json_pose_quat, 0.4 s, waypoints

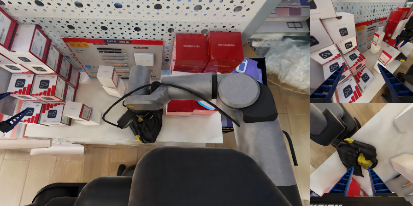R 303 91 113, -7 5 -100, 62 79 0, 45. L 291 534 271, 75 -52 -42, -57 -82 0, 98. Camera 145 21 838, 28 1 -96, 4 -100 0
{"right": {"position": [0.303, 0.091, 0.113], "rotation": [0.041, -0.327, -0.944, -0.015], "gripper": 0.045}, "left": {"position": [0.291, 0.534, 0.271], "rotation": [0.161, 0.803, -0.252, 0.515], "gripper": 0.098}}

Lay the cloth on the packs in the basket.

{"right": {"position": [0.279, 0.081, 0.092], "rotation": [-0.001, -0.253, -0.967, 0.002], "gripper": 0.044}, "left": {"position": [0.291, 0.534, 0.270], "gripper": 0.099}}
